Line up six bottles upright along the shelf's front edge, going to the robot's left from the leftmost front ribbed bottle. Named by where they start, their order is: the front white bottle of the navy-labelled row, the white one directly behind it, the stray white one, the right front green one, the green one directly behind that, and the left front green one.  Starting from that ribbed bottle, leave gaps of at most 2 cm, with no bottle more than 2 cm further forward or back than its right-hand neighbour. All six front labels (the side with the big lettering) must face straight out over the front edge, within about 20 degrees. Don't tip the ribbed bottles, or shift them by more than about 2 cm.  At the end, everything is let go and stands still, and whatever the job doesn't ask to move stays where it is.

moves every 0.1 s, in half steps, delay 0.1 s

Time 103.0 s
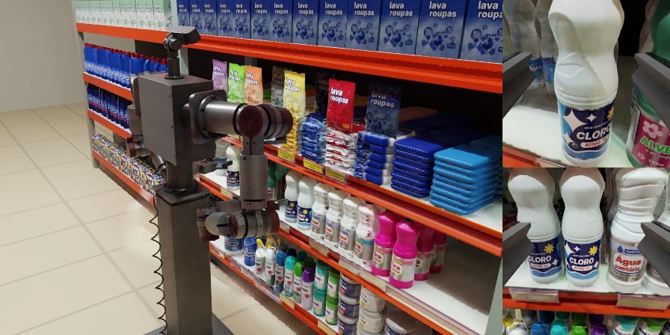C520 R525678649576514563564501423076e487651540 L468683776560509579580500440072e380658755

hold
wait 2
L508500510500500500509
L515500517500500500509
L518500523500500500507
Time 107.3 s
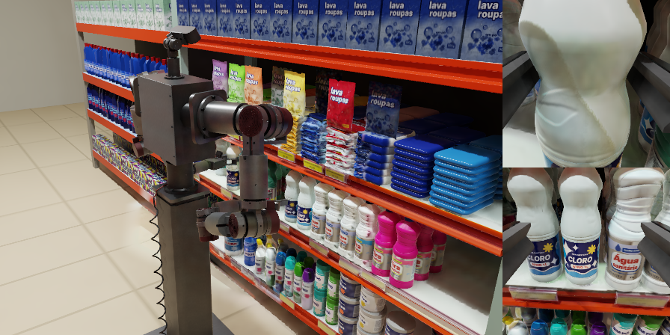C520 R525678649576514563564501423076e487651539 L479683789560509579580500440066e385657763

hold
L500494500
L500488500
L500492500
hold
L500496500
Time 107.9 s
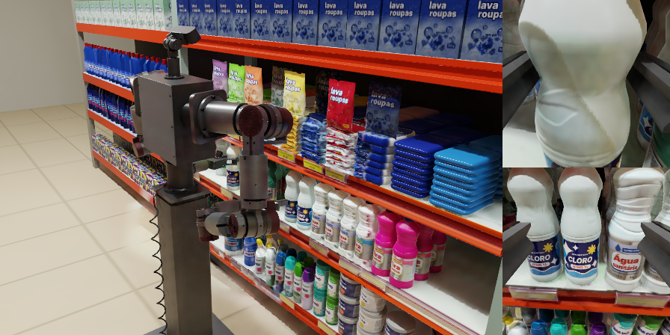C520 R525678649576514563564501423076e487651539 L479683788560510579579500439065e384657763

L500496500
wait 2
L495498489500502500490
L492498477500506500490
L489500473500508500490
L489500473500506500490
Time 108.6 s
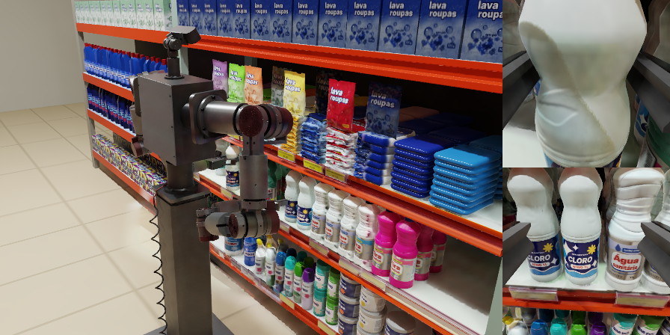C520 R525678649576514563564501423076e487651539 L478683785563510577578500437065e383657763

L492500473500506500490
L493500471500506500490
L493500471500506500490
L492500473500506500490
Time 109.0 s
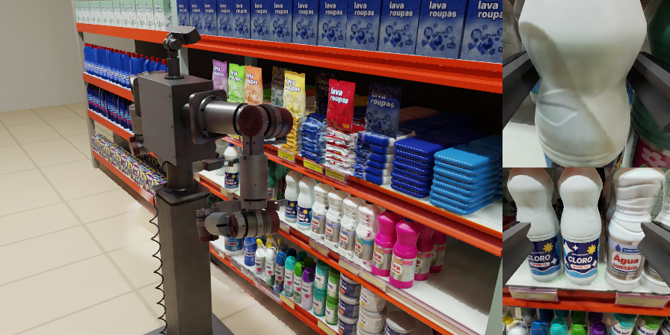C520 R525678649576514563564501423076e487651539 L476683780566510575575500434065e381657762

L493500471500508500490
L492500470500508500490
L493500471500506500490
L493500475500504500490
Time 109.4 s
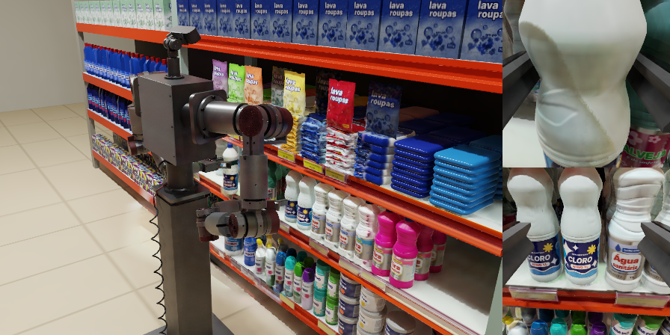C520 R525678649576514563564501423076e487651539 L475683773570510571571500430065e379657761

L498498474500506500490
L502498472500508500490
L503496471500506500490
L502496472500506500490
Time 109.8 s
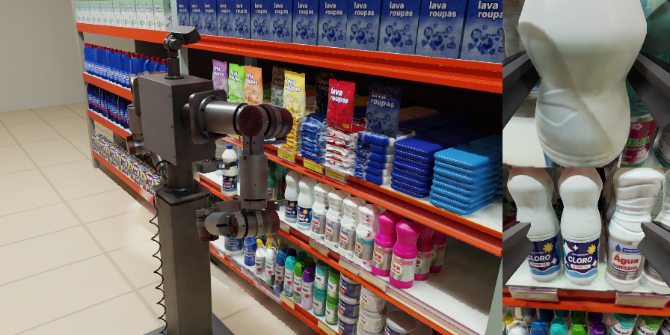C520 R525678649576514563564501423076e487651539 L475683768573510568568500427065e378657760

L502494470500506500490
L502496480
L506498480500506500490
L510500475500508500490
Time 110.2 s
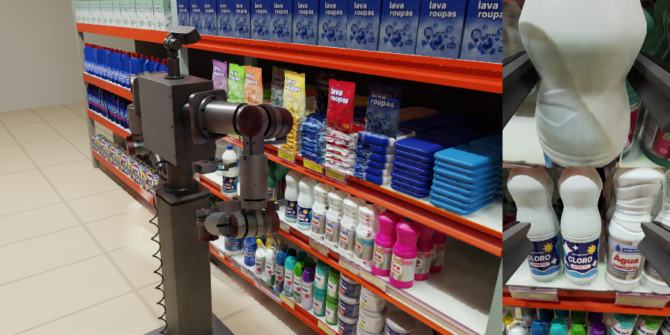C520 R525678649576514563564501423076e487651539 L475682763575510565565500424065e379657759

L513500475498506499490
L514500473500506500490
L515498471501506498490
L514498473501506498490
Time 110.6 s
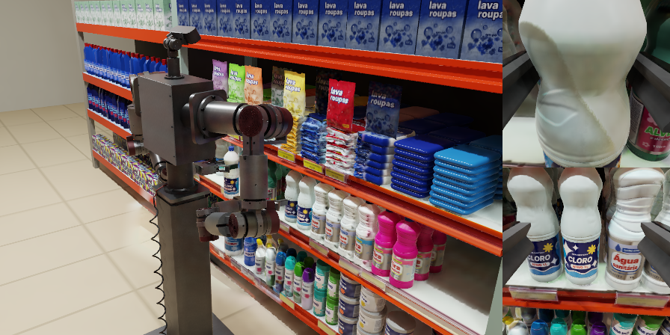C520 R525678649576514563564501423076e487651539 L478682758578510562562501421065e380658758

L514498473500508500490
L512498476500506500490
L513498477498506499490
L517498475498506499490
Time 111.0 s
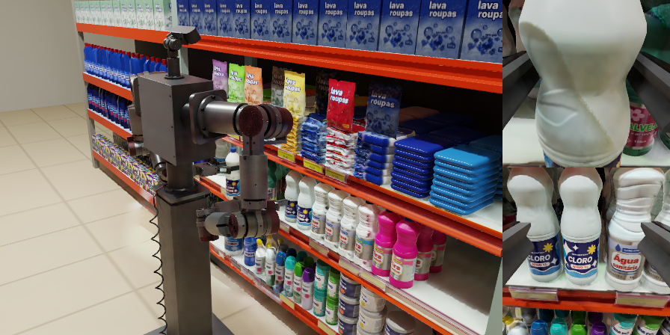C520 R525678649576514563564501423076e487651539 L480682753581510558558500419065e381658756

L518500474500506500490
L518500474500506500490
L517498475500506500490
L517498475500506500490
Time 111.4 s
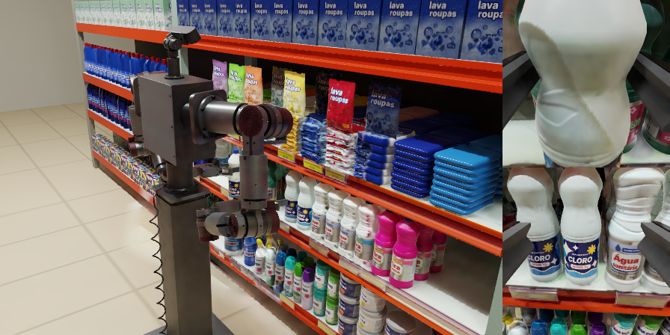C520 R525678649576514563564501423076e487651539 L484682748583510554555500416065e383658755

L518498474500508500490
L516498477500506500490
L515500479500506500490
L517500475500506500490
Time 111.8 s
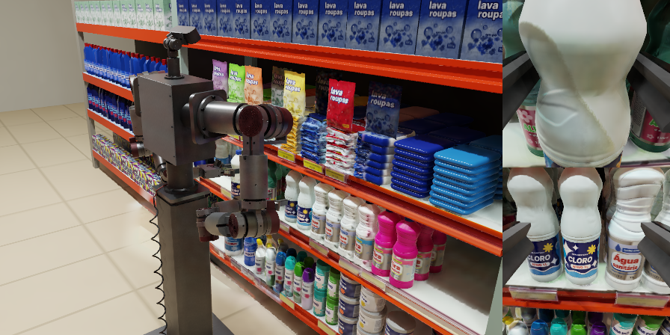C520 R525678649576514563564501423076e487651539 L487682743586510551551501414065e385658754

L518498474500506500490
L518498474500506500490
L517498475500508500490
L517498475498508499490
